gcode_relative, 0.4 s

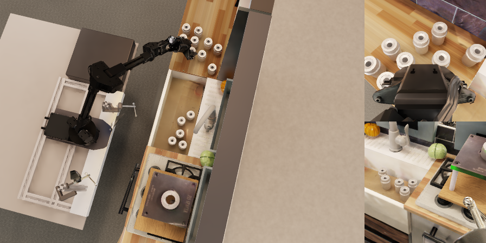R 299 413 60, 51 41 -75, 61 -79 -1, 40. Camera 399 -114 1241, -5 20 -98, 97 24 0

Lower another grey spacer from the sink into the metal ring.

G91 G1 X5.4 Y-29.0 Z30.2 A0.2 B-0.1 C-4.4 S38.9
